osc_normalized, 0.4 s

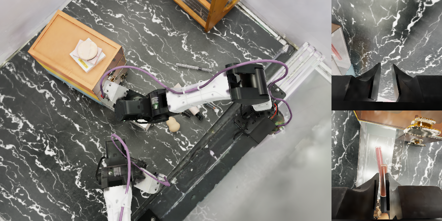R 324 7 72, 66 11 -74, 34 -93 17, 13. L 195 165 90, 2 -18 -98, -43 89 -17, 22. Camera 46 119 1264, 14 -15 -98, -71 -70 0

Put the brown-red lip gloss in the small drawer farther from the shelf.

[0.000, 0.001, -0.067, 0.005, 0.000, -0.002, 1.00, 0.000, 0.000, 0.000, 0.000, 0.000, 0.000, 0.52]
